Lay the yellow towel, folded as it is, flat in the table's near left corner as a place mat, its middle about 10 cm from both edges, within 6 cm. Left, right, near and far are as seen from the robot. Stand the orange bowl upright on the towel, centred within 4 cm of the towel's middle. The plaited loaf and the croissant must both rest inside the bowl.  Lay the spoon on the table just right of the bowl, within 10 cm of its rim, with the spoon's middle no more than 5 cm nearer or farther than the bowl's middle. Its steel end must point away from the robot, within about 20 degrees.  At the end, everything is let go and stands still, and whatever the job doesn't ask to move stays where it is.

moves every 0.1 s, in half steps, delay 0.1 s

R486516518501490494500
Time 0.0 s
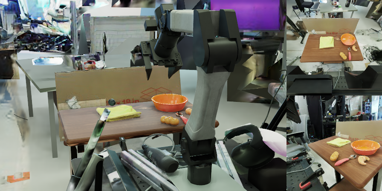C516 R512569545480568571596499528073

R475532536500478488500
R468550547499468478500
R462568546494458471500
R460566544496452468500
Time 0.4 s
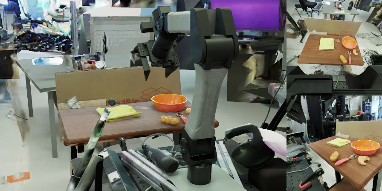C516 R509572551478567571593493536073

R460556546500450470500
R460552548500448470500
R460554546500448470500
R458556546500448470494
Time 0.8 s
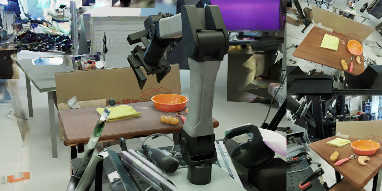C516 R504580558472570565581480556073

R458558546500448470494
R458558546500446470492
R458558546502446469500
R458560546502446469491
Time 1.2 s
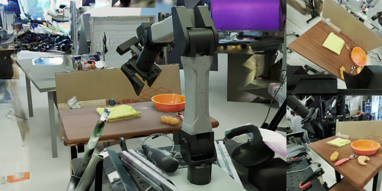C516 R498587566468574559561469573062

R458562546500448470500
R458562546500448468492
R460566544500448468500
R459568540500446468492
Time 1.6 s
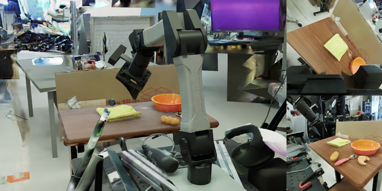C516 R492593575466578552537460584051

R461570540498446468500
R463572537498448468494
R463574539498448468500
R464574533498450470500
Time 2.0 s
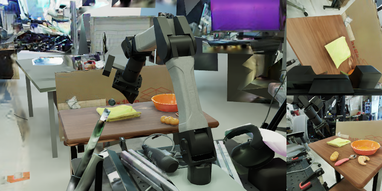C516 R487600582466583545509456589044

R468572529498454474500
R474566520497460476500
R483552508496472482500
R484550504496480486500
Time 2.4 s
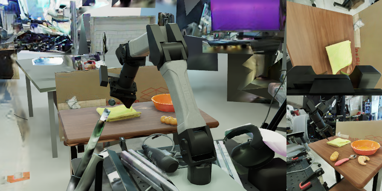C516 R483607588468586539485455588043

R486550504497484490500
R488554502495486491500
R490558501493488491500
R490554501493490491500
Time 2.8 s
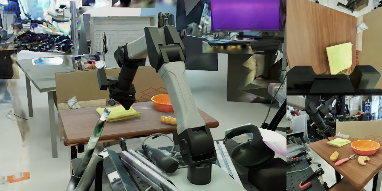C516 R482609589468587537478455586043

R488552502495490491500
R488552500495490491500
R492550497493492491500
R495546495493494493500
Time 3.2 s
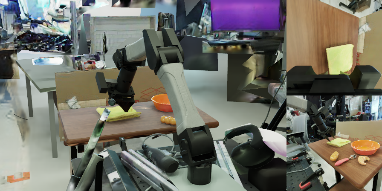C516 R480612590468587537473455585043

R497542494493496493500
R499540492493496493500
R499538492493498495500
R499540492491498495500
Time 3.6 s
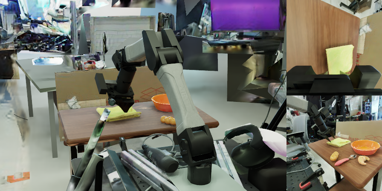C516 R480612591468587536472455584043

R499536492491498495500
R499524492495498497500
R500508498
hold
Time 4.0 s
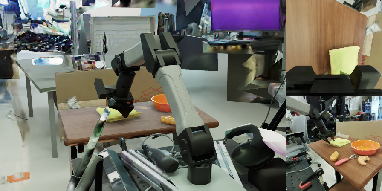C516 R480617590470590533470459586043

hold
hold
hold
R504498497
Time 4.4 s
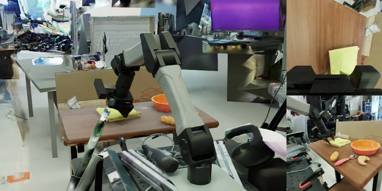C516 R479617590469589533470458585043

R503498495
R503500495
R503500495
R502496498
R502492500
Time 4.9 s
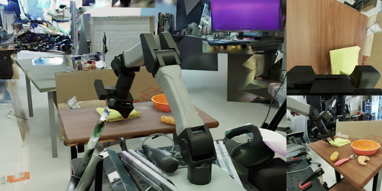C516 R479618589470590532470459586043

R500492500
R502492500
R500490502
R500490502
R500490502
R500490502
R499498504
R499506506500498500500
R499514506
R495518507
R495518505
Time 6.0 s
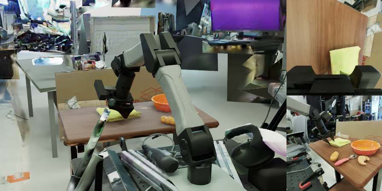C516 R479618590469589533469458585043

R495518505
R497520505
R497520505
R497520505
R496522503
R498520502
R498522502
R500522500
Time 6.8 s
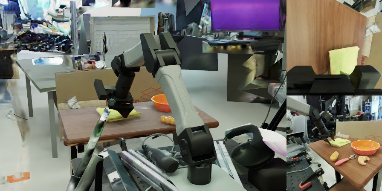C516 R479618590469589533469457585043

R498518502
R500508498500498500488
R501504496502498502488
R506506487500500500488
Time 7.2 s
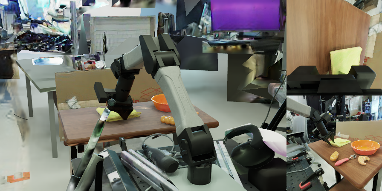C516 R479621591469589533469458585030

R511512474496500499493
R512510470496500499486
R512506470496500499494
R512504470496500499483
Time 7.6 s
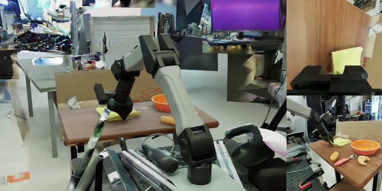C516 R479622591469588534468456584015

R512502472494502499487
R513500474494502499490
R511500474494502499491
R511500474494502499491
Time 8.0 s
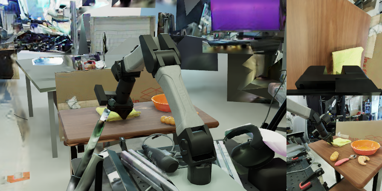C516 R479623590469588535468456584010

R511500474494502499491
R509500481
R506500487
R503500492
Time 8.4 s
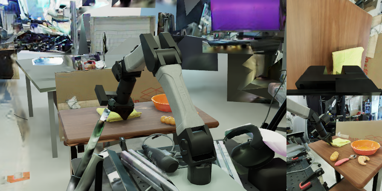C516 R480623588469589533468457584009

R501498494
R501498496
hold
hold
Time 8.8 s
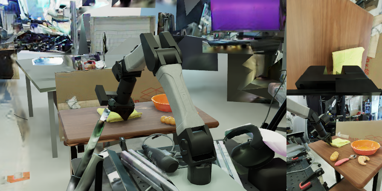C516 R481623587469589533468458585009

hold
hold
R490490489
R481482478
R464480456
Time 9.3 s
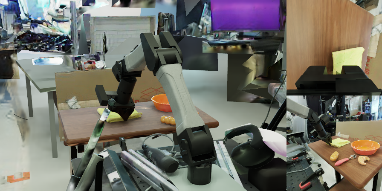C516 R481622586470590532469459586009

R448478442
R452476458506498501491
R450476462508500503491
R452476462508502503491
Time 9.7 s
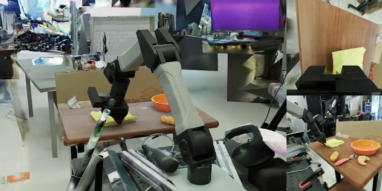C516 R474622576470591528467462586009

R461476465508502503491
R450478460508502503491
R445478455511502505491
R453478464511502505491
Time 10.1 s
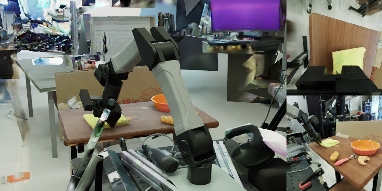C516 R468622567470591528467462587009

R455478464508502503491
R460480473508502503491
R463480477509502505491
R465480481509502505491
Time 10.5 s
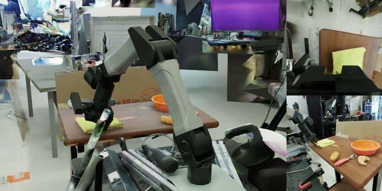C516 R462622558470591528467462586009

R473480492509502505491
R475480495509502505491
R475480497509502505491
R475480495508500503491
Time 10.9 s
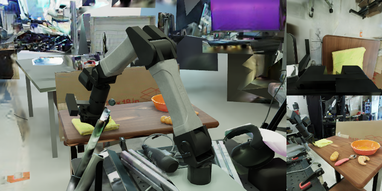C516 R460622555470591529468462587009

R475480495509500505491
R475482497509498505491
R475482497509498505491
R476482499509498505491
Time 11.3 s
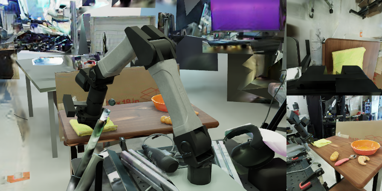C516 R458622552471591529468462587009

R478482501509498505521
R482482504507498505521
R485482508506500503519
R489486506
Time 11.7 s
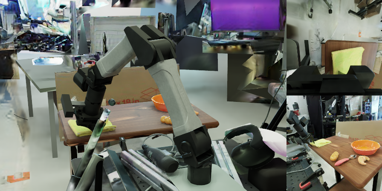C516 R457622552470590531468460586031

R487486508506498503500
R485486508505498503500
R487486508505498503500
R487486510505498503500
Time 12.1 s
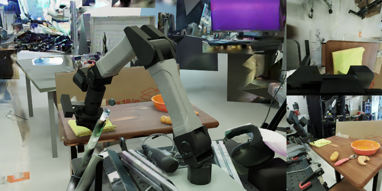C516 R456622551470591530468461586030

R489486510505498503500
R489488510505498503500
R489488510
R491488509
R493490507
R497494505
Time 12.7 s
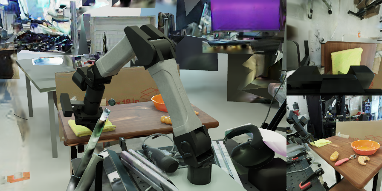C516 R455621552469590531469459586030

hold
hold
hold
R505482491
